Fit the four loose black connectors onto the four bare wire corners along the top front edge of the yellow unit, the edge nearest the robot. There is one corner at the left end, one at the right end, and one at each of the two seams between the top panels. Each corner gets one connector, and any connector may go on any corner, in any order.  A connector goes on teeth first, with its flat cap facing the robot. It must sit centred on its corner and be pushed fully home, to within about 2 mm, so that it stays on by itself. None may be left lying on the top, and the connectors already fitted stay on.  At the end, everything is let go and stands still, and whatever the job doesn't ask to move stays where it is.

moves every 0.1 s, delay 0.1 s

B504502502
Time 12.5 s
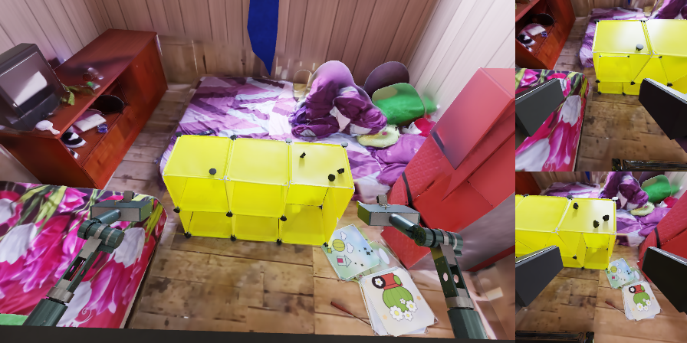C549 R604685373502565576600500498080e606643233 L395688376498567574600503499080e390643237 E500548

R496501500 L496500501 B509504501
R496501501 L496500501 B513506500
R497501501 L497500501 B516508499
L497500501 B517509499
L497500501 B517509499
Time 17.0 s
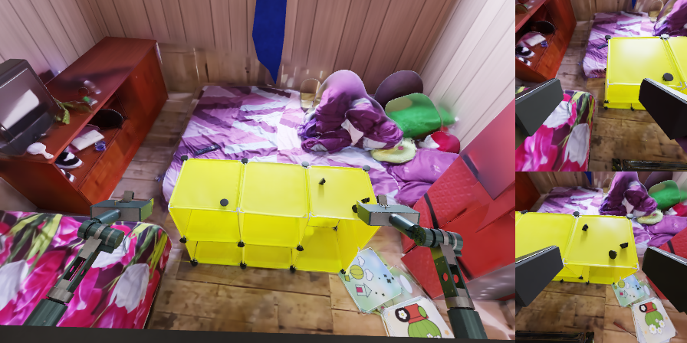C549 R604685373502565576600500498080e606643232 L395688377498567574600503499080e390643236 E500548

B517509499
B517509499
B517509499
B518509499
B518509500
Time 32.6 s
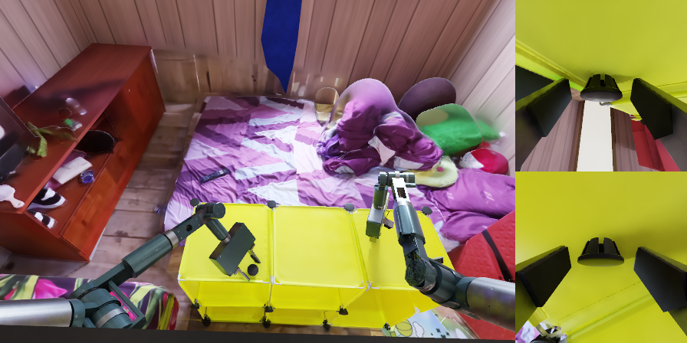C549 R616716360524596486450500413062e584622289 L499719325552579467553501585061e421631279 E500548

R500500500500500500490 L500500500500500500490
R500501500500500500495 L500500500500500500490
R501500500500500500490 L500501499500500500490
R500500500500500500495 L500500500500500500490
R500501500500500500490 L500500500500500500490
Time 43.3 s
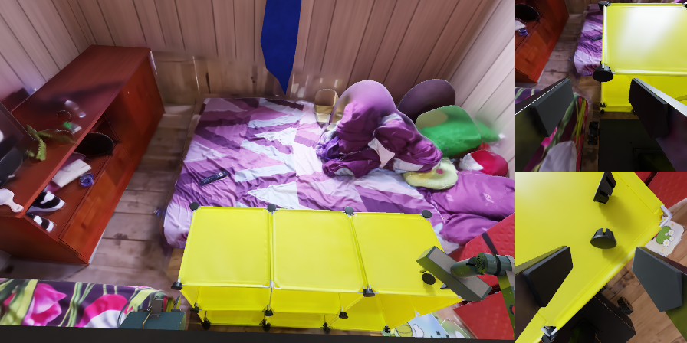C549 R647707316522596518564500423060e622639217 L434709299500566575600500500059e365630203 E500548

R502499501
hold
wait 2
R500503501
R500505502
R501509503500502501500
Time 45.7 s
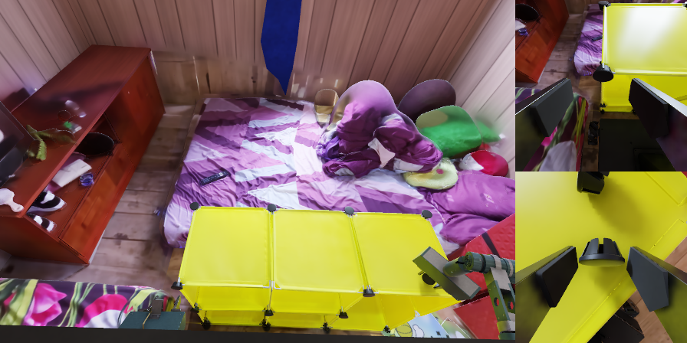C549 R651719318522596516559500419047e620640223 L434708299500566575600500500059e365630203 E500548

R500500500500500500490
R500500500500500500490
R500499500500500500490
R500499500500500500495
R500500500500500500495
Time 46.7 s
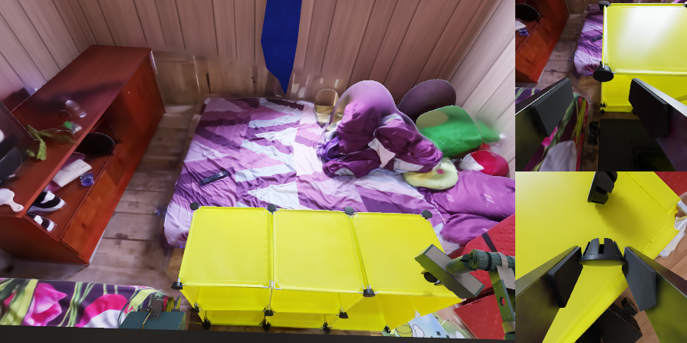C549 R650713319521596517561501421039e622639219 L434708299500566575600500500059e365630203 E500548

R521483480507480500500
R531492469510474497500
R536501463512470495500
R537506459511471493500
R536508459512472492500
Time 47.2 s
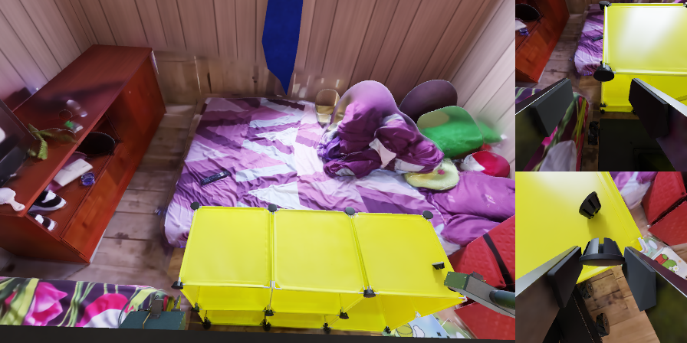C549 R662707307511589544590510458039e637625195 L434708299500566575600500500059e365630203 E500548

R529515465511476492500
R524523470509482492500
R514527481505488495500e488508499
R512529491504493496500e475525506
R507520501503497498500
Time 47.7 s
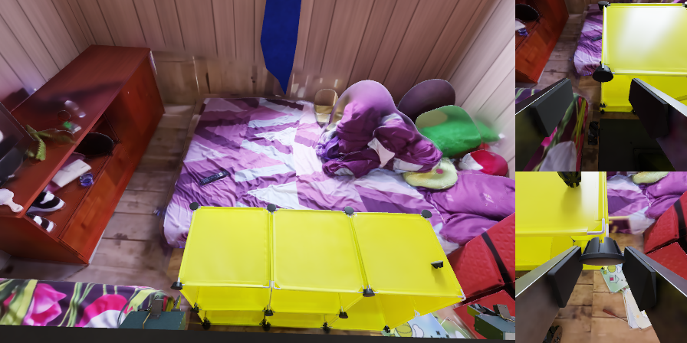C549 R676716294503579561600500495039e644612183 L434708299500566575600500500059e365630203 E500548

R501511507
R500505507
R500502506
R500501503
hold
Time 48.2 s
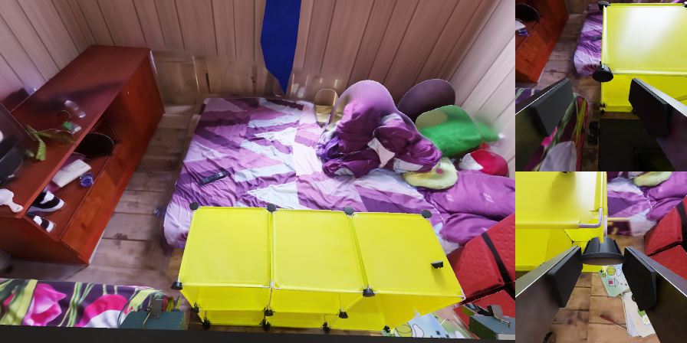C549 R677721296503578563600500496039e640618187 L434708299500566575600500500059e365630203 E500548

hold
hold
R500499502
R501499505
R501500506
R500500506
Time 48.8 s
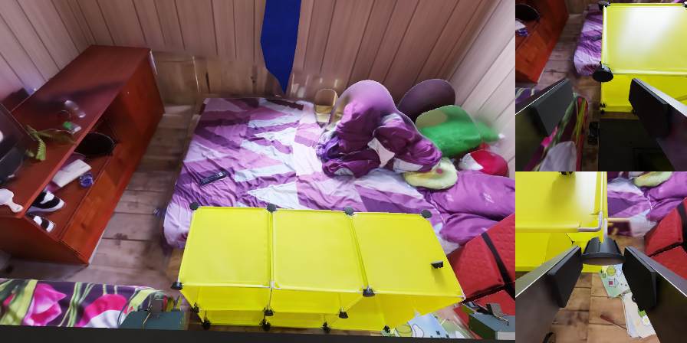C549 R677721297503578563600500496039e641618188 L434708299500566575600500500059e365630203 E500548

R500499507
R500499508
R500500508
R499501508
R500501508
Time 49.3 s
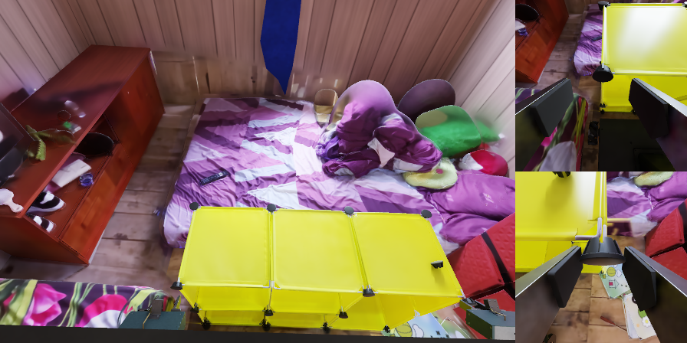C549 R677722300503578562600500496039e642619190 L434708299500566575600500500059e365630203 E500548

R500500507
R500499505
R500499505
R500500504
R499500503
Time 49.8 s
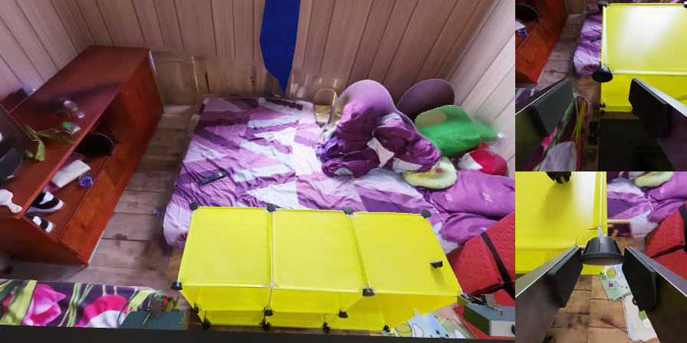C549 R677722304502578563600500496039e643619193 L434708299500566575600500500059e365630203 E500548

R499499502
hold
hold
hold
R500500501500499500514
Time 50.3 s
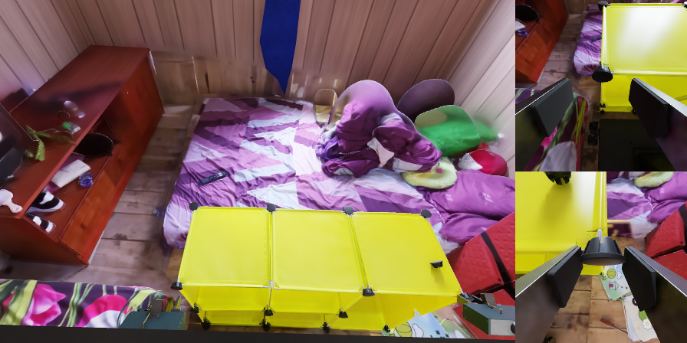C549 R677722304502578563600500496039e643620193 L434708299500566575600500500059e365630203 E500548

R500500501500499500508
hold
hold
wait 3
R500497498
R500495495
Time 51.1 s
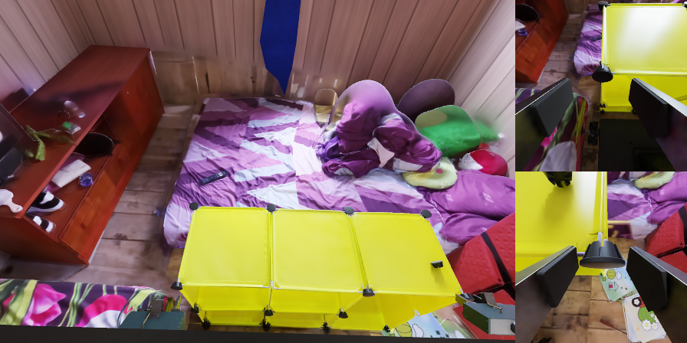C549 R677721304502578563600500497048e644619193 L434708299500566575600500500059e365630203 E500548

R500486492
R500478490
R500473493498503502510
R499470497497506504510
R497476504495513509506e516484499
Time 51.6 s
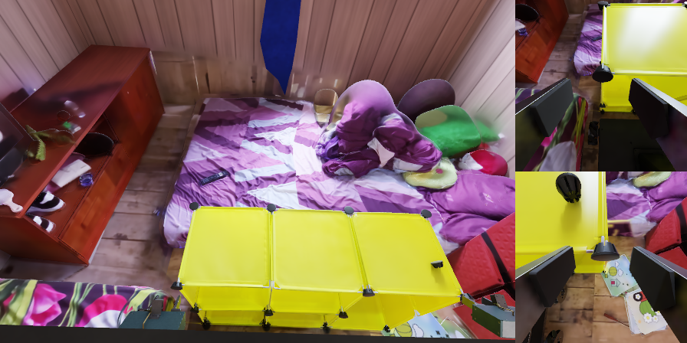C549 R676711301502579561600503493056e648612188 L434708299500566575600500500059e365630203 E500548

R495484509492520514500e510496508
R494491516491525515500
R494497519490529516500
R494497521490531515500
R493497521490532514500
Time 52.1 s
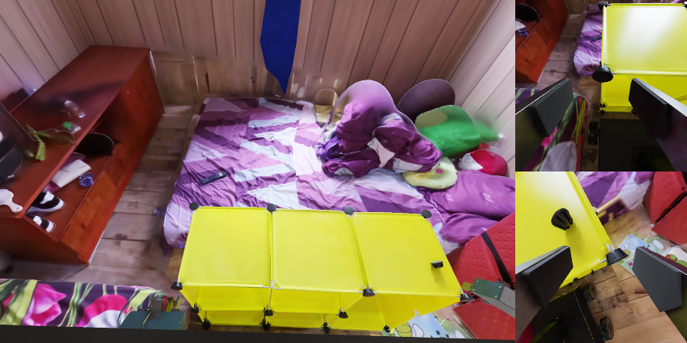C549 R674706305504588547585522452060e652612192 L434708299500566575600500500059e365630203 E500548

R493497521491533513500
R493498521491533511500
R492498521491534509500
R492497521491534509500
R492497522492534507500
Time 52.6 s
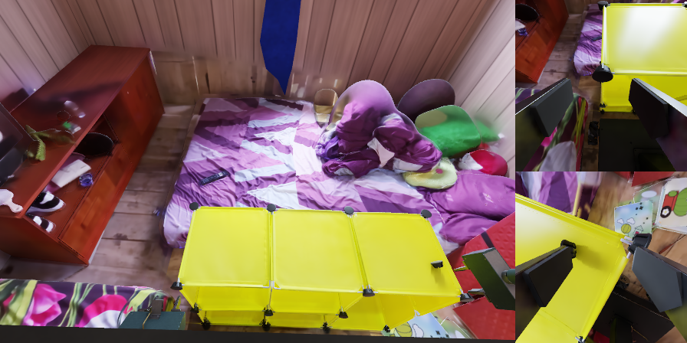C549 R671706315506597524524521405060e648625215 L434708299500566575600500500059e365630203 E500548

R492498521491535505500e478519549
R491498521491535504500e476517551
R490498522492536503500
R490498522492536500500
R490499521492536499500
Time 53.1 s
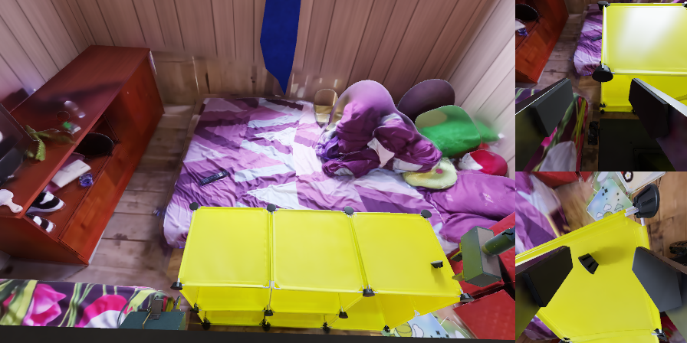C549 R668706324508600501455504411060e639632241 L434709299500566575600500500059e365630203 E500548

R490500521492535498500
R490500521491535496500
R491500519493531495500
R491501517494527495500
R494501511495519496500
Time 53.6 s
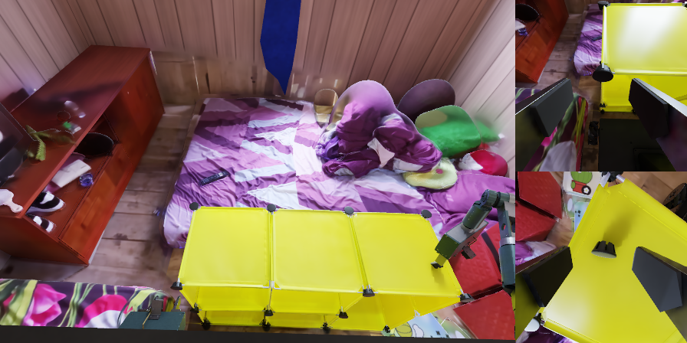C549 R665707332509597480410499457060e629630266 L434709299500566575600500500059e365630203 E500548

R495499509498510498500
R498500504499505499500
R498500502
hold
hold
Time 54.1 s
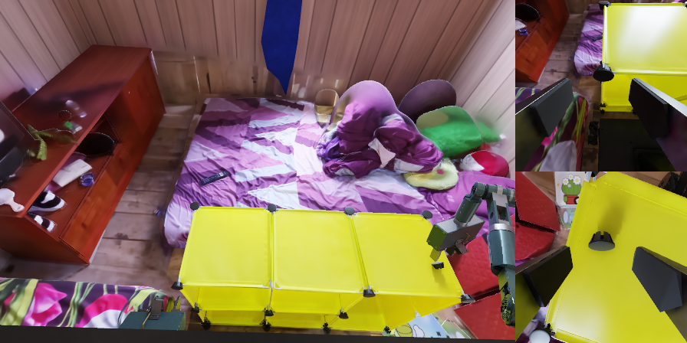C549 R663707334508596474404500471060e626627274 L434709299500566575600500500059e365630203 E500548

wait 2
R501503499
R501507498
R502514495
R503519494
R502519494
R501518494
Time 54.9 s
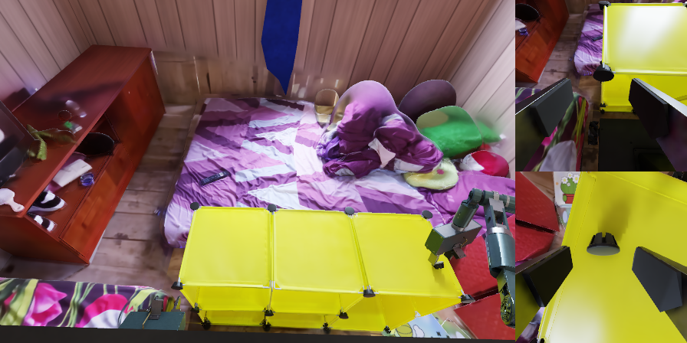C549 R664714333508596475404501472060e626628274 L434709299500566575600500500059e365630203 E500548

R500513496
R500507498
R500503499
hold
hold
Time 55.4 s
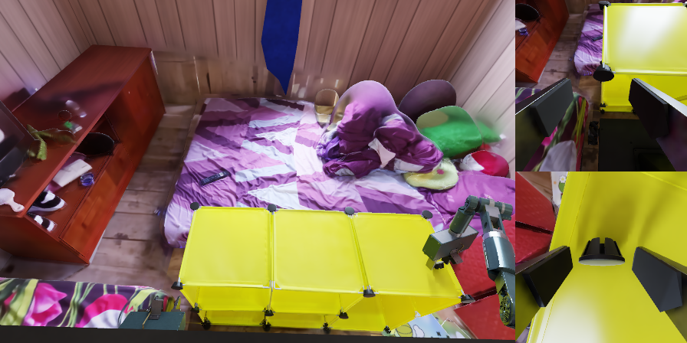C549 R664719331508596474404500472060e626628274 L434709299500566575600500500059e365630203 E500548

hold
R500500500500500500495
R500500500500500500495
R500500501500500500490
R500500500500500500490
R500499500500500500490
R500500500500500500490
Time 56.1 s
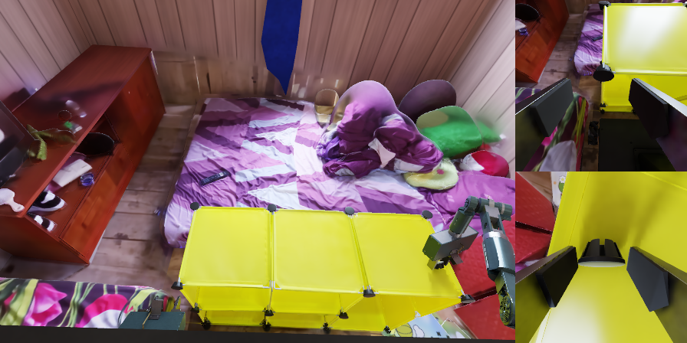C549 R664719331508596474404500472047e626628274 L434709299500566575600500500059e365630203 E500548

R500500500500500500490
R500500500500500500490
R500500501500500500490
R500499500500500500495
R500499500501500500495
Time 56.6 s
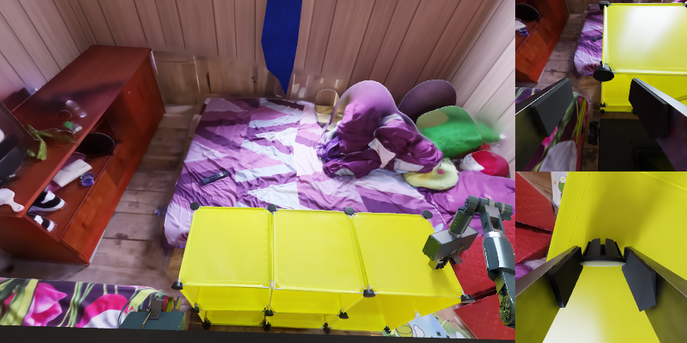C549 R664719331508596474404500472039e626628274 L434709299500566575600500500059e365630203 E500548

R500495500500500500495
R500490500500500500505
R497482501501498500500
R493476500501497501500
R481478498503491504500
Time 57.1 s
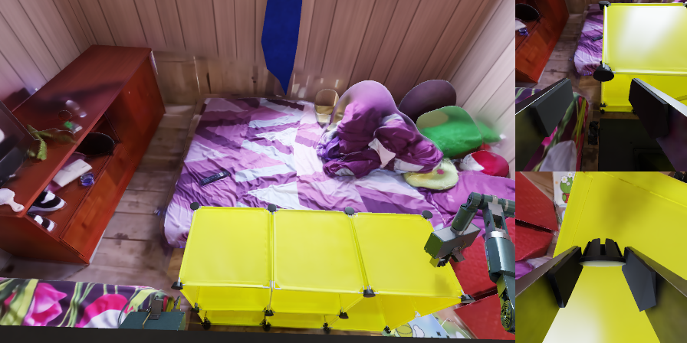C549 R663713331508596475405500470039e626630270 L434709299500566575600500500059e365630203 E500548

R471481497505484506500
R457490493507478507500
R446498492508473508500
R441501491509471507500
R441501491510471507500
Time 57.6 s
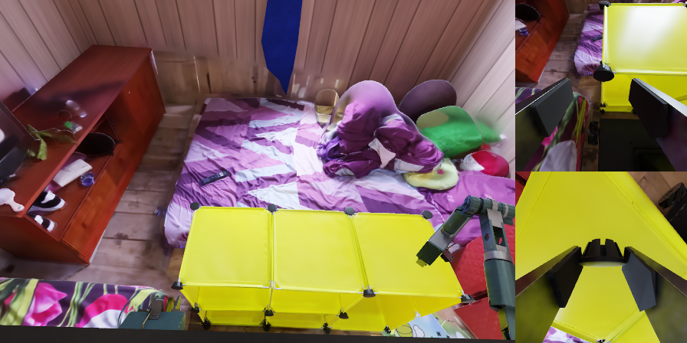C549 R642706330503599489424495435039e622637254 L434709299500566575600500500059e365630203 E500548

R441502489510470506500e485511461
R442502489511470504500e485508462
R439502490511471504500
R439501490511471502500
R440501490512470501500
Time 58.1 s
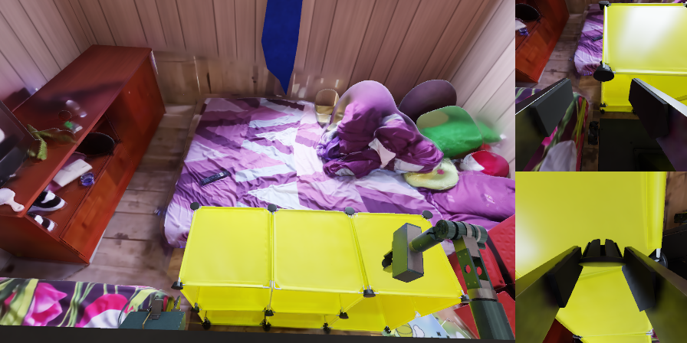C549 R610707327495599510472508404039e616641235 L434709299500566575600500500059e365630203 E500548

R440501490513470500500
R440501489513471498500
R440501489513471498500
R439500489514471497500
R439500490515472495500e493498484
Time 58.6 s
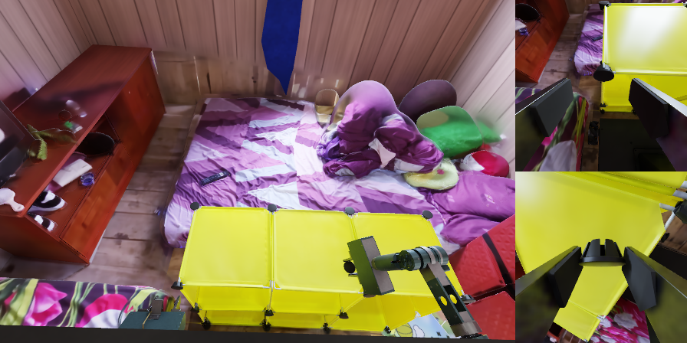C549 R576708324487594530528533410039e616640222 L434709299500566575600500500059e365630203 E500548

R438500490515473494500e489499486
R438500489515473494500
R442500483515475493500
R445500476514477493500
R449500467513479493500
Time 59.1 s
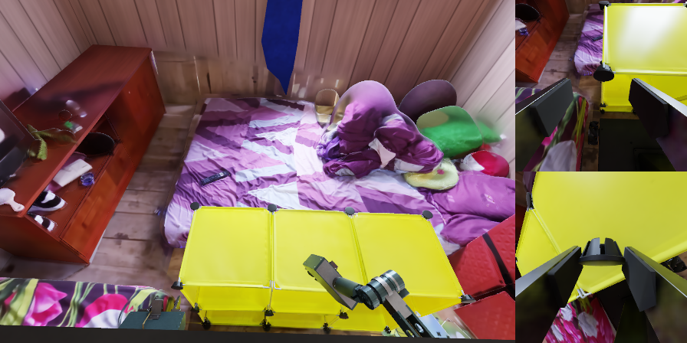C549 R548708320481586547569546444039e612640216 L434709299500566575600500500059e365630203 E500548

R454500462513482492500
R458504461511485493500
R462509463509486494500
R470517473507489495500
R475523483507491496500e477497486
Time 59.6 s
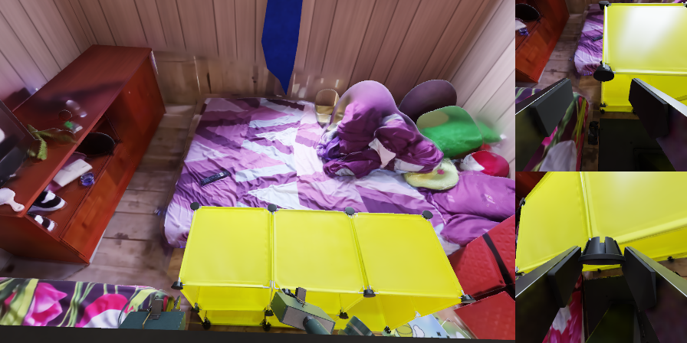C549 R524711304476577559589542482039e605637204 L434709299500566575600500500059e365630203 E500548

R481524492505494497500e477498493
R486523499503496497500
R492515505502498498500
R496508507501499500500
R498503507
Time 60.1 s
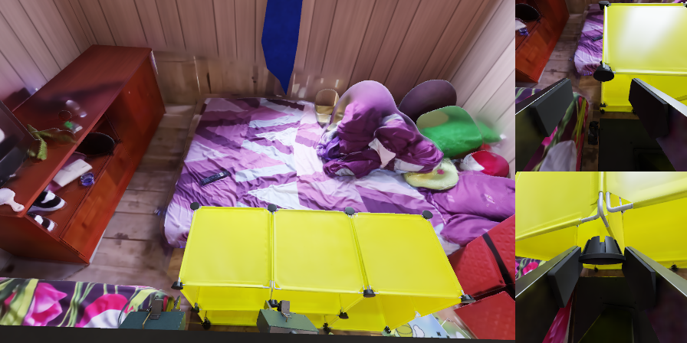C549 R514723299473574562593537497039e595637203 L434709299500566575600500500059e365630203 E500548

R500500505
R500499502
hold
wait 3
R501497504499501500500
R501495508499502500500
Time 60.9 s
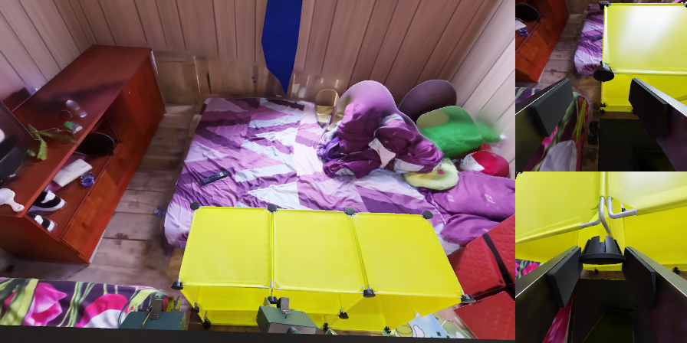C549 R514724301473573562593537497039e595638205 L434709299500566575600500500059e365630203 E500548

R501496511
R500499510
R500500509
R500499508
R500499508
